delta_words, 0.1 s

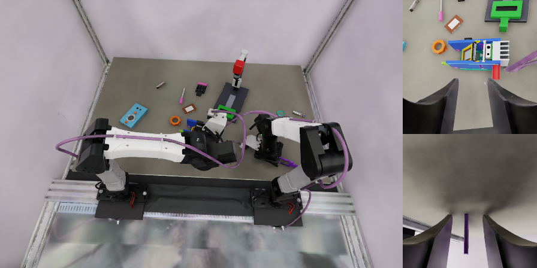R 343 856 350, 23 97 -9, 40 -1 92, 41. L 19 673 374, 7 44 90, 96 22 -18, 41. Camera 869, 1 87 49, 100 -2 0

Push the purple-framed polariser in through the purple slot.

R right 2 down 2 near 4 tipnear 1 close 1 L close 1
